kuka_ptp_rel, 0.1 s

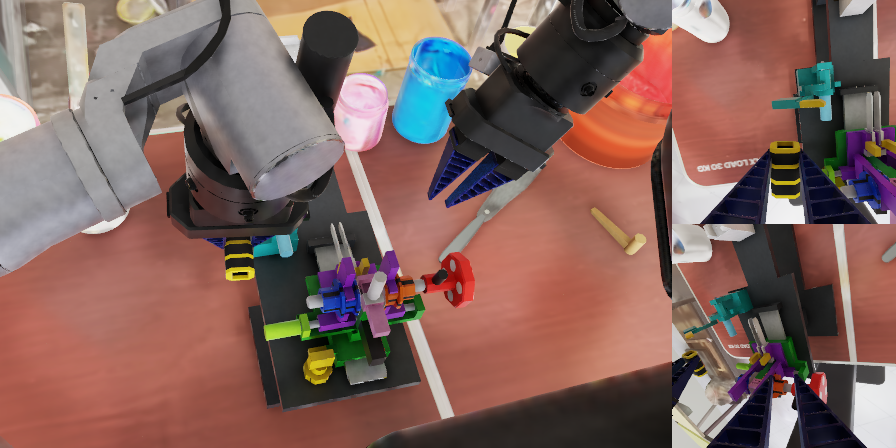R joints -68 -61 47 -94 -104 79 -30, 381 -102 291, -2 47 -88, -27 -85 -45, 23. L joints -71 54 -51 -115 70 96 24, 382 120 269, 25 -3 -97, -14 -99 0, 28. Camera 38 198 856, 49 -26 -83, -28 -95 14

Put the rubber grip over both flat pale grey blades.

R: PTP_REL {A1 6.64, A2 -4.29, A3 -4.35, A4 0.31, A5 -6.49, A6 -1.85, A7 -4.89}
R: GRIP(24.6)
L: PTP_REL {A1 -2.97, A2 -4.75, A3 -0.83, A4 7.01, A5 -1.02, A6 -0.23, A7 1.30}
L: GRIP(0.0)
